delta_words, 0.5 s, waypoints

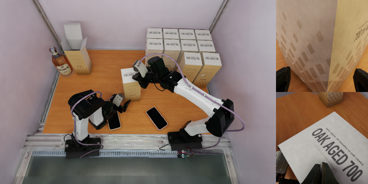R -5 682 469, -73 57 38, 47 0 88, 3. L -70 886 446, 60 25 76, 79 1 -62, 70. Camera 945, 2 87 49, 100 -2 0

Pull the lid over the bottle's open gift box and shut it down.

R right 24 up 40 near 7 tipaway 3 cw 1 tipleft 4 close 1 L right 25 up 8 away 29 tipaway 2 cw 8 tipright 2 open 1
